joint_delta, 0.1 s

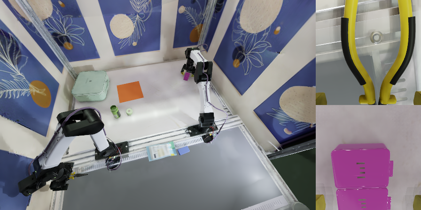R joints -8 148 139 -76 4 28, 508 -393 21, 6 -8 -99, -59 -81 3, 67. L joints 116 81 42 -43 7 36, -92 534 33, 3 21 -98, 99 -16 0, 67. Camera -272 89 813, 55 -14 -83, -25 -97 1

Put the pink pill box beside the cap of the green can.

R505494478518489491501 L500511475525504504499
